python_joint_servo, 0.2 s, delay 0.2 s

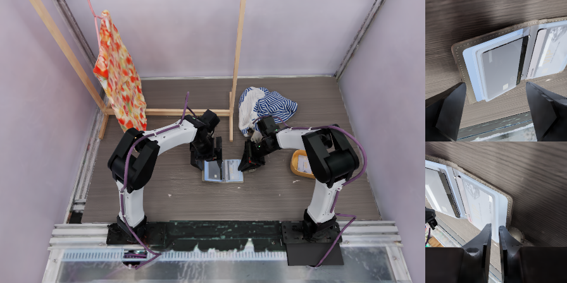R joints 22 108 53 -19 -37 26, 253 -80 17, -1 64 -77, 1 -77 -64, 10. L joints -38 111 75 -45 10 -39, 251 44 44, 1 -23 -97, 1 -97 23, 71. Camera -169 20 968, 50 1 -87, -1 -100 -2
right.servo_j([0.375, 1.883, 0.929, -0.330, -0.638, 0.461])
right.gripper.move(0.010)
left.servo_j([-0.661, 1.929, 1.305, -0.782, 0.172, -0.688])
left.gripper.move(0.071)

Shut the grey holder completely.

right.servo_j([0.375, 1.883, 0.929, -0.329, -0.639, 0.461])
left.servo_j([-0.755, 1.994, 1.513, -0.853, 0.216, -0.793])
left.gripper.move(0.070)
